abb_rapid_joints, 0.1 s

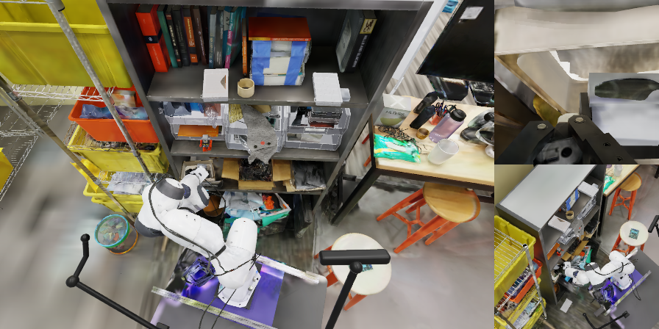R joints 95 54 -37 -134 30 211 36, 457 403 -95, 74 16 -66, -21 98 0, 54. Camera -240 -116 1232, 52 17 -84, 32 -95 0
MoveAbsJ [94.6,54.0,-36.8,-134.1,30.4,210.6,35.7], vmax, fine, tool0;
g_MoveTo 53.6;

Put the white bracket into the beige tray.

MoveAbsJ [92.2,54.4,-36.4,-132.8,25.3,208.7,38.0], vmax, fine, tool0;
g_MoveTo 13.5;
